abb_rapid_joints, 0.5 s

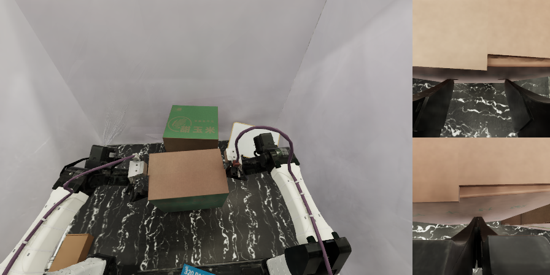R joints 9 87 94 -73 -61 -79, 284 -126 303, 6 89 -45, 96 7 26, 0. L joints -9 70 77 -60 55 57, 245 143 295, 22 -86 -46, -97 -16 -16, 75. Camera -78 -56 867, 71 0 -71, 2 -100 1
T_ROB_R: MoveAbsJ [9.3,86.5,93.6,-73.2,-61.4,-79.2], vmax, fine, tool0;
T_ROB_R: g_MoveTo 0.0;
T_ROB_L: MoveAbsJ [-8.7,69.9,77.0,-59.9,55.1,56.7], vmax, fine, tool0;
T_ROB_L: g_MoveTo 75.2;

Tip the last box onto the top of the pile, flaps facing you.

T_ROB_R: MoveAbsJ [12.2,82.8,107.3,-68.9,-60.3,-74.7], vmax, fine, tool0;
T_ROB_L: MoveAbsJ [-10.8,73.8,99.0,-63.2,54.3,65.9], vmax, fine, tool0;
T_ROB_L: g_MoveTo 76.2;
